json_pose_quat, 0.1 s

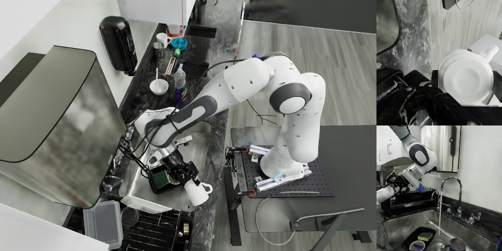R 447 166 200, -55 56 -62, -67 16 73, 68. Camera 469 470 1081, -1 -56 -83, -100 2 0
{"arm": {"position": [0.447, 0.166, 0.200], "rotation": [0.085, 0.490, -0.756, -0.426], "gripper": 0.068}}

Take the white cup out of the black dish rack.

{"arm": {"position": [0.433, 0.149, 0.180], "rotation": [0.038, 0.555, -0.676, -0.483], "gripper": 0.029}}
